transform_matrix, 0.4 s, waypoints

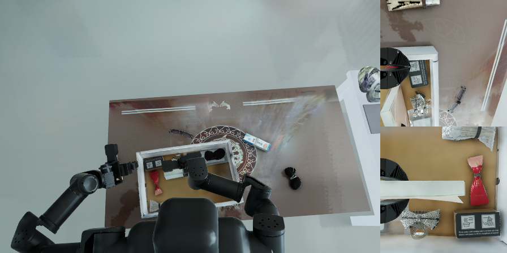R 338 15 99, -3 14 -99, 99 14 -1, 27. L 367 257 168, 38 -32 -87, 0 -94 35, 0. Camera 78 -20 1470, 34 0 -94, -4 -100 -1
right matrix: -0.142 0.990 -0.028 0.338 0.980 0.144 0.136 0.015 0.139 -0.008 -0.990 0.099; gripper: 0.027
left matrix: 0.926 0.003 0.377 0.367 0.133 -0.938 -0.320 0.257 0.352 0.346 -0.869 0.168; gripper: 0.000

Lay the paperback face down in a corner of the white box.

right matrix: -0.139 0.990 -0.028 0.337 0.980 0.142 0.137 0.013 0.140 -0.008 -0.990 0.108; gripper: 0.000
left matrix: 0.927 0.003 0.376 0.366 0.133 -0.938 -0.319 0.257 0.352 0.346 -0.870 0.168
